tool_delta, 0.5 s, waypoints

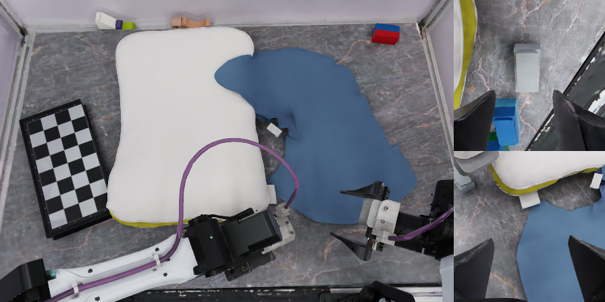R 203 701 125, -86 39 35, 28 -22 93, 77. L 5 806 67, 29 95 12, 40 0 -92, 56. Camera 884, -1 94 34, 100 1 0

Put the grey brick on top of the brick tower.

R500500500500500500501 L499500523501501500499
